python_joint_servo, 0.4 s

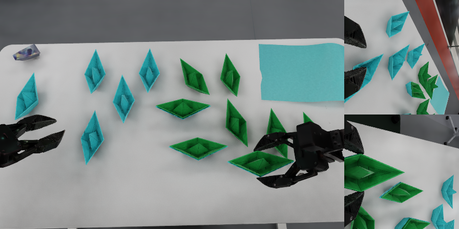R joints -13 -69 31 -109 -22 11 59, 359 -206 101, 1 69 -73, 100 0 1, 68. L joints 19 66 6 -110 43 20 -32, 448 304 123, 56 -60 -58, -73 -68 0, 37. Camera 152 1 857, 42 1 -91, 1 -100 0
right.servo_j([-0.226, -1.209, 0.539, -1.901, -0.392, 0.184, 1.028])
right.gripper.move(0.068)
left.servo_j([0.336, 1.147, 0.104, -1.918, 0.745, 0.346, -0.567])
left.gripper.move(0.037)

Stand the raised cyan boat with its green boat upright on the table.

right.servo_j([-0.208, -1.093, 0.589, -1.670, -0.274, 0.015, 1.052])
right.gripper.move(0.064)
left.servo_j([0.096, 1.163, 0.099, -1.901, 0.988, 0.853, -0.224])
left.gripper.move(0.038)
